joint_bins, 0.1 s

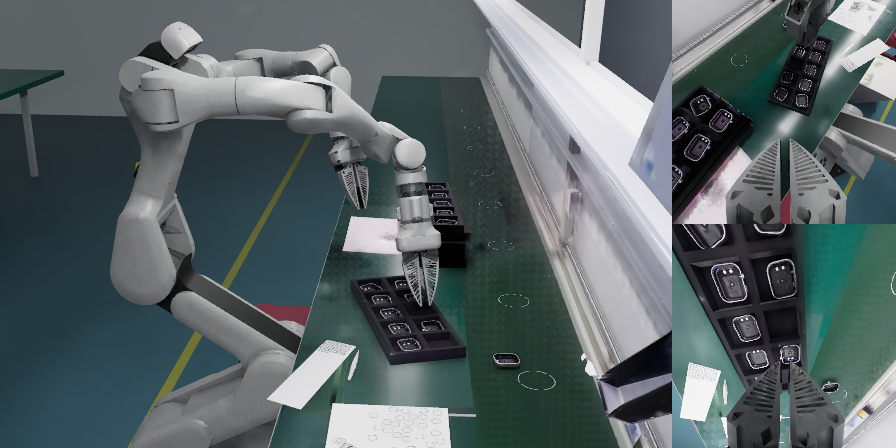R joints 25 1 -125 -68 29 -57 59, 571 -94 80, 15 -33 -93, 98 16 10, 13. L joints 74 87 -14 -134 -68 75 -29, 393 256 187, 23 -29 -93, -78 -63 0, 13. Camera 542 -1766 870, -10 93 -34, 99 10 0

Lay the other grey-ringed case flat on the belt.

128 130 126 129 126 131 130 31 126 125 130 127 132 130 125 30
